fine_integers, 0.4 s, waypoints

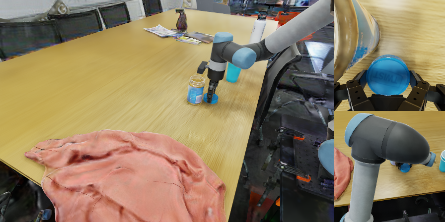R 557 -115 17, 0 0 -100, 26 -97 0, 71. Camera 253 687 536, 46 -66 -60, -80 -60 4
55694,-11539,1749,31141,4038,41,7096

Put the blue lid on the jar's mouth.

55650,-11515,2080,31131,4060,35,4963
